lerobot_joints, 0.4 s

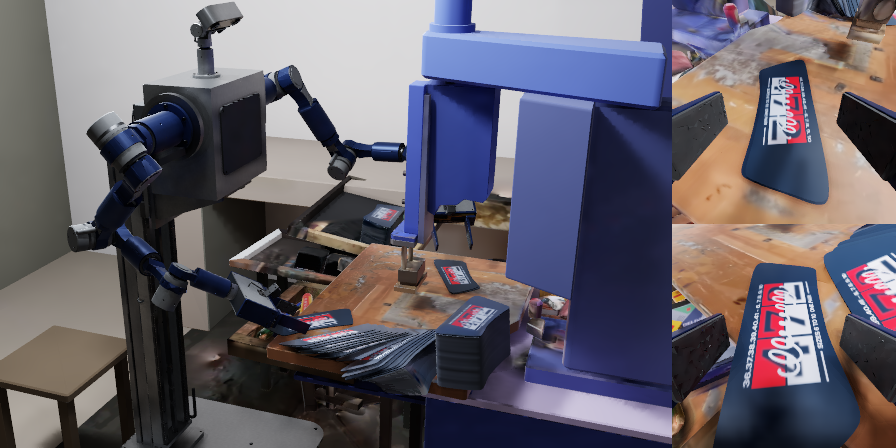R joints -137 109 113 -131 64 69 -86, 305 -180 19, 65 55 -52, 63 -77 -2, 86. L joints -114 -66 107 -76 -80 65 67, 573 281 71, 35 -77 -52, -91 -41 -1, 85. Camera 949 -1676 846, -32 88 -34, 94 34 0
{"right_j1.pos": -136.9, "right_j2.pos": 109.3, "right_j3.pos": 113.0, "right_j4.pos": -131.0, "right_j5.pos": 64.0, "right_j6.pos": 68.5, "right_j7.pos": -85.7, "right_grip.pos": 100, "left_j1.pos": -114.0, "left_j2.pos": -65.7, "left_j3.pos": 106.6, "left_j4.pos": -76.4, "left_j5.pos": -80.2, "left_j6.pos": 64.8, "left_j7.pos": 67.4, "left_grip.pos": 99}

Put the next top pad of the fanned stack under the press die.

{"right_j1.pos": -137.9, "right_j2.pos": 108.9, "right_j3.pos": 111.9, "right_j4.pos": -130.8, "right_j5.pos": 64.1, "right_j6.pos": 67.0, "right_j7.pos": -88.3, "right_grip.pos": 100, "left_j1.pos": -114.3, "left_j2.pos": -66.0, "left_j3.pos": 107.1, "left_j4.pos": -76.0, "left_j5.pos": -79.8, "left_j6.pos": 64.9, "left_j7.pos": 67.1, "left_grip.pos": 100}
